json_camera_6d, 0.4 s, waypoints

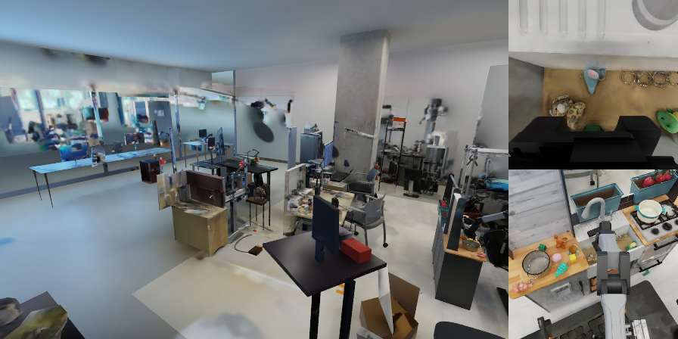R 2286 749 2572, -21 87 44, 55 -26 79, 27. Camera 1475, 0 -97 -25
{"arm": {"position": [2.286, 0.749, 2.572], "rotation": [-0.810, -0.408, 0.422, 0.547, -0.263, 0.795], "gripper": 0.027}}

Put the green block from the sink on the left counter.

{"arm": {"position": [2.241, 0.656, 2.544], "rotation": [-0.786, -0.485, 0.383, 0.556, -0.285, 0.781], "gripper": 0.023}}
